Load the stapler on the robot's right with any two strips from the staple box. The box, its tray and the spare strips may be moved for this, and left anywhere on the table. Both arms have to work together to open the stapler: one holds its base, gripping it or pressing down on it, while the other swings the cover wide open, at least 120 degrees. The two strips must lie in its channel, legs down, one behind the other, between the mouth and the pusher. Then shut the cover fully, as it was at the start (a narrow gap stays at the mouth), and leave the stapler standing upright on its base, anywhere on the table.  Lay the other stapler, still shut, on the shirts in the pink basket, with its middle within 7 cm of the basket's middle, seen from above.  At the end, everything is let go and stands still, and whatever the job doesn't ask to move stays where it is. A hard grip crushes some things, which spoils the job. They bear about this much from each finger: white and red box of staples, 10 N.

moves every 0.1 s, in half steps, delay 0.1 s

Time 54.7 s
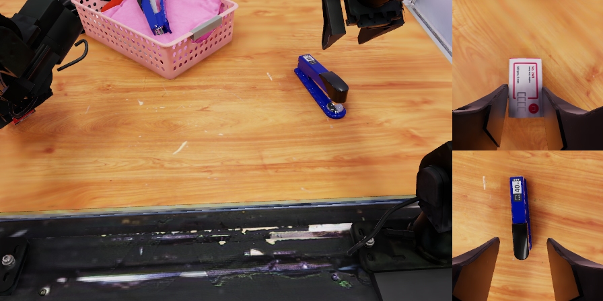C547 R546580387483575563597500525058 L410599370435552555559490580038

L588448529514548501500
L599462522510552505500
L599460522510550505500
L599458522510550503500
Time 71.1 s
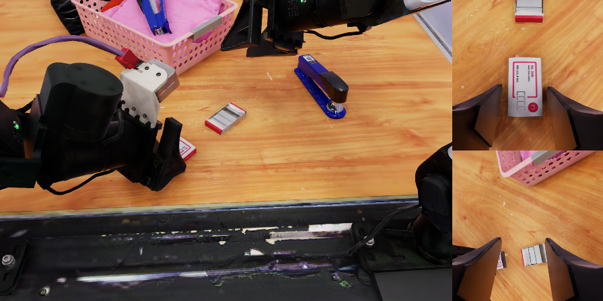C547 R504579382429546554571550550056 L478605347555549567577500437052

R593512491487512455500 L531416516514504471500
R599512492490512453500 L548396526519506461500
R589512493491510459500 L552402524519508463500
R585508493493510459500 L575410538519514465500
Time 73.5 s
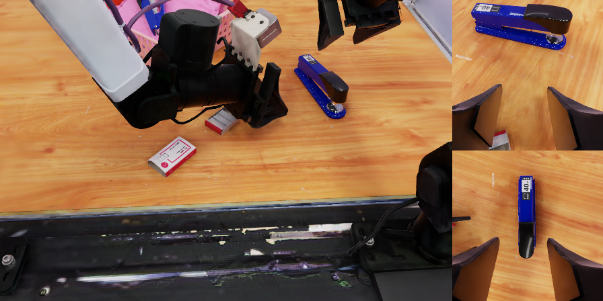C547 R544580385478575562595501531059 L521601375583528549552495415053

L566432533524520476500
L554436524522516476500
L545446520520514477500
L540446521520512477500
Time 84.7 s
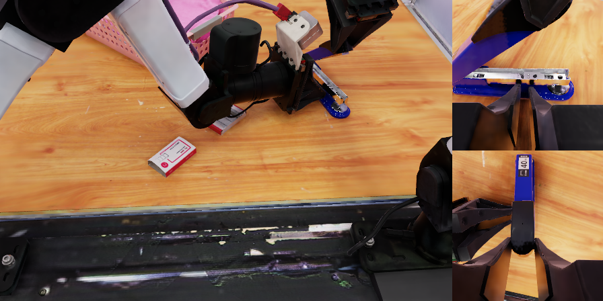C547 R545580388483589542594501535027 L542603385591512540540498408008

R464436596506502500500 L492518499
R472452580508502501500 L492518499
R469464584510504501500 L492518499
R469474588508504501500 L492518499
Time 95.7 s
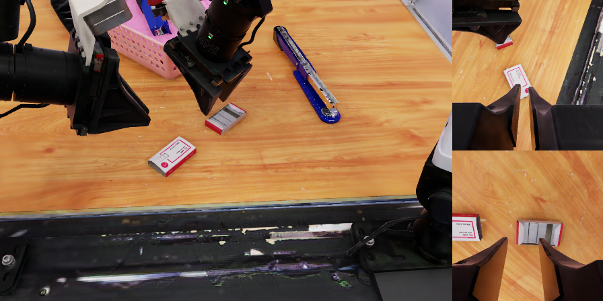C547 R493598368465590526562501578038 L474579341581543540544499410008

R507520492495504492500
R507520492496504494500
R507518492496502494500
R506512494496502496500
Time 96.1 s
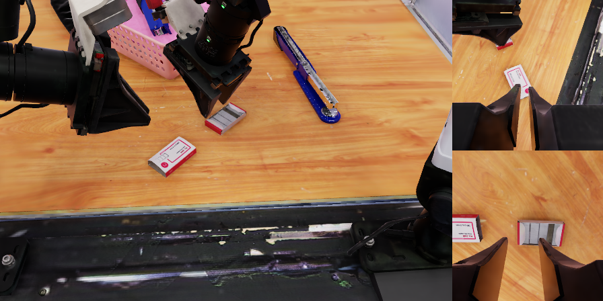C547 R493600367467591526563501577038 L474579341581543540544499410008

R504508496
R504504498
hold
hold
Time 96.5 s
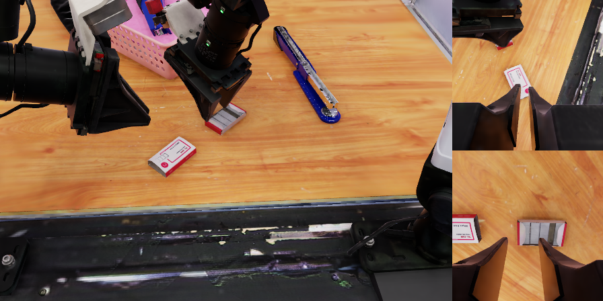C547 R493601367468591526564501577038 L474579341581543540544499410008

hold
hold
hold
hold
hold
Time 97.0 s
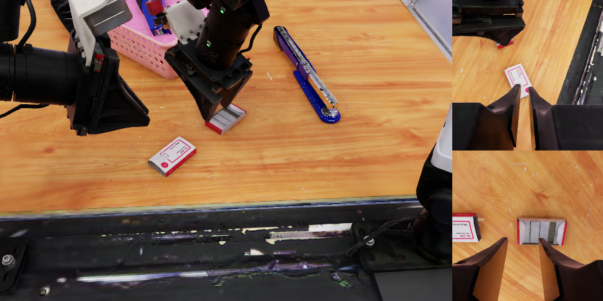C547 R494601367468591525564501577038 L474579341580544540545499411008

hold
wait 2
R504498496500502500491
R509498493500506500491
R509500493500506500493
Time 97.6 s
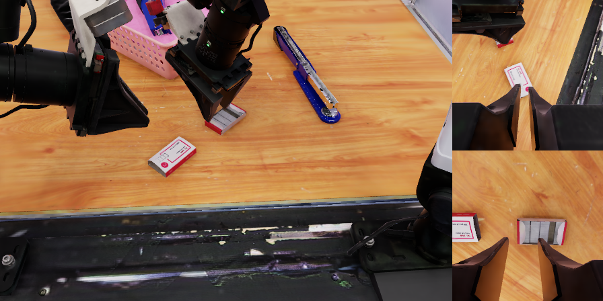C547 R494601366469592525564501577033 L473579341580544540545499411008

R506496494500506500500
R500490498
R498488500
R498488502
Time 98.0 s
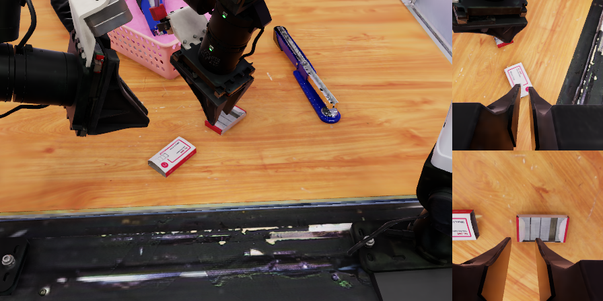C547 R495602365470592524565501576030 L473579341580544540545499411008

R498488502
R498488502
R498488502
R498490500
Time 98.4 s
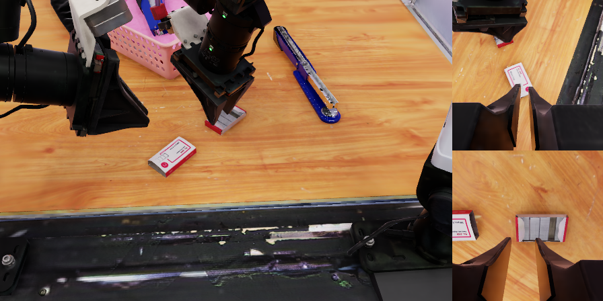C547 R495602366470592525566501575030 L473579341580544540545499411008

R496492500
R498496498
hold
hold
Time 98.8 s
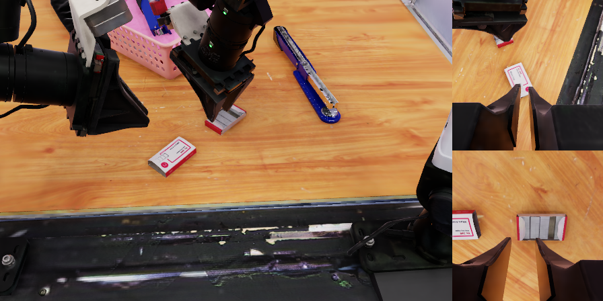C547 R495601366469592526566501575030 L473579341580544540545499411008

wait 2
R500510500
R500520500
R500526500
R498530502
R494528506
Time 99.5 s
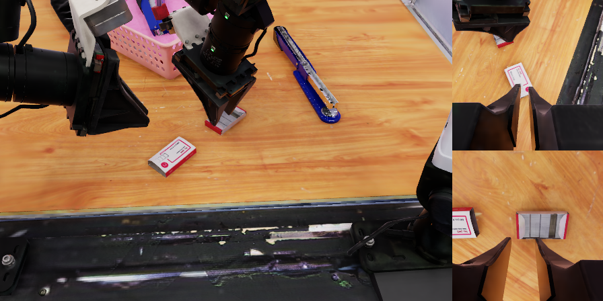C547 R496602365470592525566501575030 L473579341580544540545499411008

R491526507
R491528507
R491530507
R491534507
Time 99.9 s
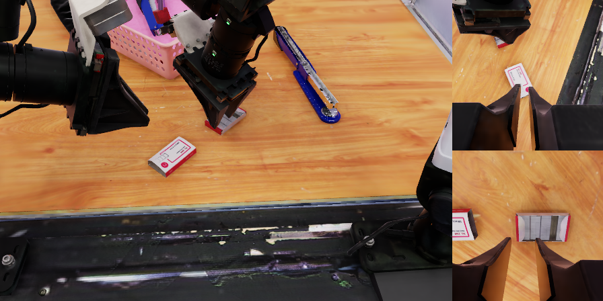C547 R496604365469592526566501575030 L473579341580544540545499411008

R494530506
R494526506
R494522506
R494520506
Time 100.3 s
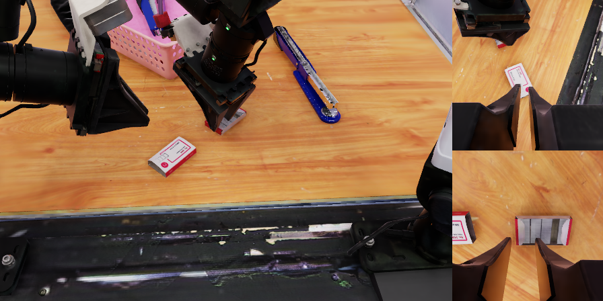C547 R495605365469592526566501575030 L473579341580544540545499411008

R496520504
R496520504
R498518502
R498512502
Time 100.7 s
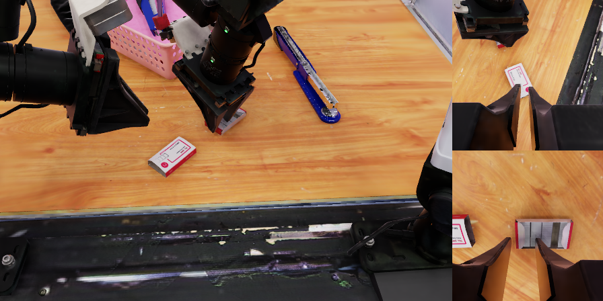C547 R495606365469592526566501575030 L473579341580544540545499411008

R498508502
R500508502
R500508500
R500508500
R500508500
R500508500
R500508500
R500508500
R500508500
R500508500
R500508500500500500494
R500508500500500500494
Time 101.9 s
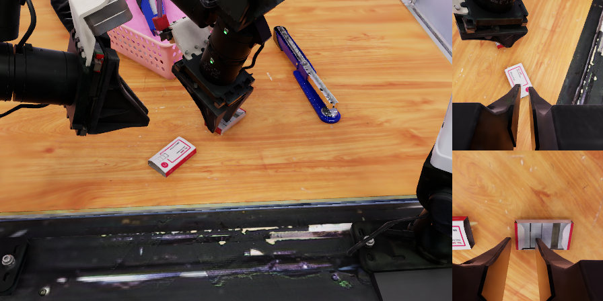C547 R495607366469591527566500575029 L473579341580544540545499411008

R500508498500500500488
R500508496498498500488
R500508496498498500490
R504508494496500498495
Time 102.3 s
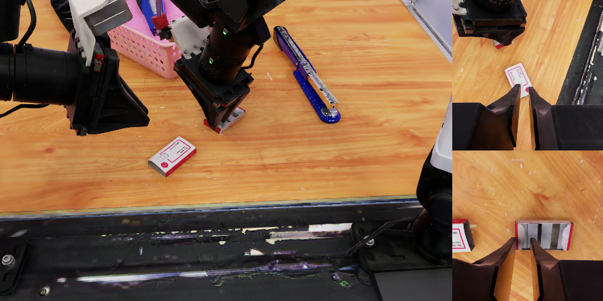C547 R494606366468591528566500575015 L473579341580544540545499411008

R506508494
R506508494
R506508494
R506508494
R506498494
R506488494
R506478494
R506468496
R506468494
R506470496
